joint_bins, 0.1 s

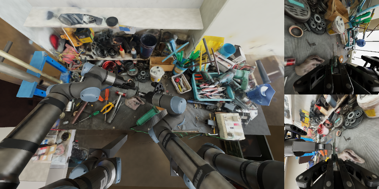R joints -50 -101 -132 11 107 60, 475 20 169, 36 68 -64, -5 -67 -74, 10. L joints -83 -102 -109 -72 44 16, 515 40 176, -6 -74 -67, -5 -67 74, 24. Camera 290 -16 786, 28 1 -96, 2 -100 0

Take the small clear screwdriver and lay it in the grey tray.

125 134 126 122 130 124 0 130 126 135 120 135 139 11
